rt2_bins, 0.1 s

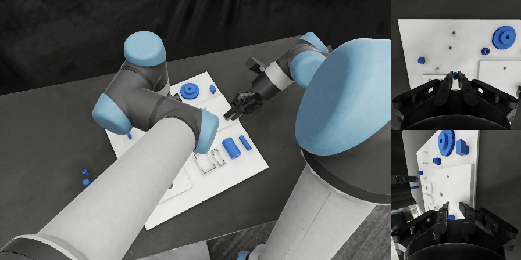R 509 -231 44, -14 73 -67, 13 -66 -74, 26. L 534 -20 83, 0 0 -100, 18 -98 0, 12. Camera 161 -8 774, 41 -13 -90, -28 -96 0

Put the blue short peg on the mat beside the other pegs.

0 128 128 128 128 128 128 176 128 128 130 128 128 128 255
